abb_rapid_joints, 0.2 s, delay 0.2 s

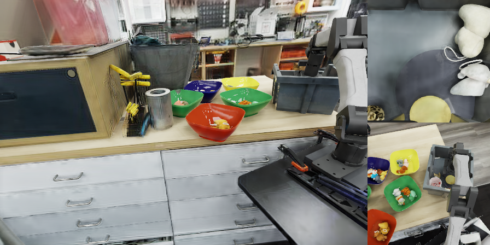R joints -43 141 127 -63 0 1, 359 -330 45, 16 -14 -98, -70 -72 -1, 74. Camera -182 564 386, 82 -33 -48, -41 -91 -6
MoveAbsJ [-42.9,141.2,126.6,-63.1,-0.4,1.5], vmax, fine, tool0;
g_MoveTo 74.0;

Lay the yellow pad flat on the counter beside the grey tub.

MoveAbsJ [-43.1,143.0,128.7,-62.2,0.0,0.6], vmax, fine, tool0;
